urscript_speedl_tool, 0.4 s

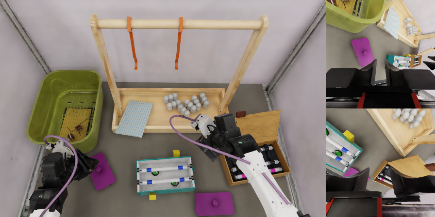R 204 861 335, -23 87 44, 68 -18 71, 67. L -263 871 268, 22 63 74, 80 -56 23, 26. Camera 1050, 1 86 50, 100 -1 0

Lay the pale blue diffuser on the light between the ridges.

speedl(in_tool([-0.006, 0.115, -0.027, -0.16, 0.06, 0.43]), a=5) # right
rq_move(56) # right
speedl(in_tool([-0.029, 0.015, 0.054, -0.12, 0.21, -0.40]), a=5) # left
rq_move(179) # left
